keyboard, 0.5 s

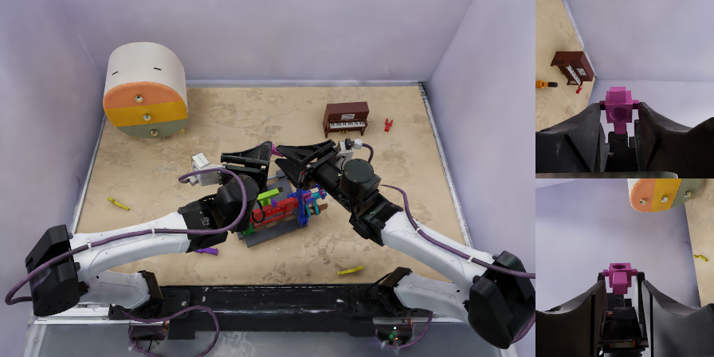R 39 679 440, -65 8 75, -6 99 -15, 38. L -6 672 442, 10 15 98, 9 -99 14, 39. Camera 966, 0 87 49, 100 0 0

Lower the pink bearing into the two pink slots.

R> s2 q1 x1 L> x39
